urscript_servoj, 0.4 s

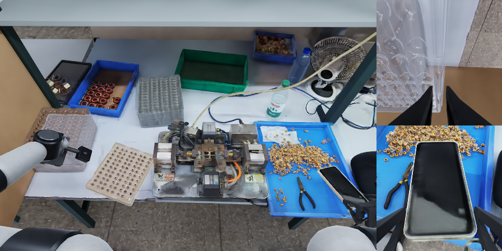R joints -47 84 -98 -72 85 -32 -29, 313 -517 122, 74 20 -65, 24 -97 -3, 77. L joints -55 69 -69 -87 -26 22 -63, 421 494 165, 2 42 -91, -100 -2 -4, 15. Camera 19 29 877, 62 1 -78, 1 -100 0
servoj([-0.8130, 1.4693, -1.7153, -1.2606, 1.4907, -0.5620, -0.4975]) # right
rq_move(36) # right
servoj([-0.9632, 1.1958, -1.2044, -1.5261, -0.4586, 0.3775, -1.0995]) # left
rq_move(213) # left

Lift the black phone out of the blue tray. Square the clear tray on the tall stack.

rq_move(100) # right
servoj([-0.9573, 1.1874, -1.2039, -1.5172, -0.4673, 0.3743, -1.1002]) # left
rq_move(210) # left
